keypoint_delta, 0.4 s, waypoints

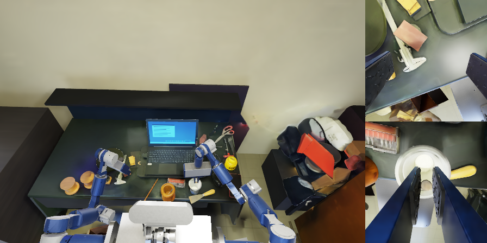R 93 1105 545, 0 100 1, 100 0 9, 12. L -360 1087 601, 10 96 24, 91 1 -42, 85. Camera 1245, 1 73 68, 100 -1 0

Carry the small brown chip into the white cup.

R498515493506500495497500495 L500500500504500498496500502
